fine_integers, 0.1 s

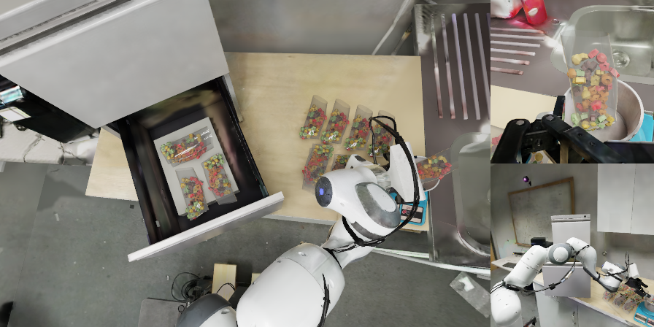R 607 -600 165, 22 -84 -49, -97 -18 -13, 88. Camera 438 -208 952, 24 12 -96, 3 -99 -11
60736,-59988,16502,17262,-15493,11354,8760

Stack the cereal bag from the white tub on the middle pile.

61562,-61563,15711,17718,-14155,10866,8720
